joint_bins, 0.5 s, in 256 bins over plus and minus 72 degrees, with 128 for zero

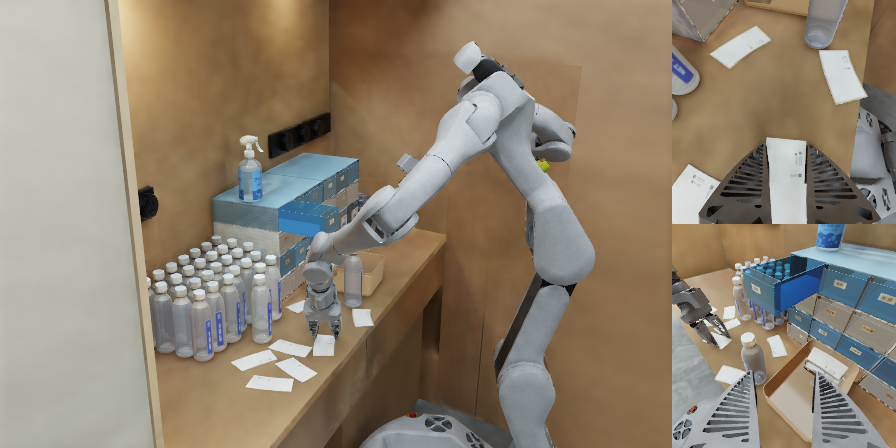R joints -117 -5 44 -151 11 -29 52, 259 -302 262, 67 36 -65, 48 -88 0, 77. L joints 1 52 93 -97 -25 24 -31, 389 62 18, 2 -47 -88, -100 -4 0, 51. Camera 124 1776 991, 13 -93 -34, -99 -14 0

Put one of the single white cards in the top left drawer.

128 128 128 128 128 128 128 162 124 134 127 116 126 135 127 101
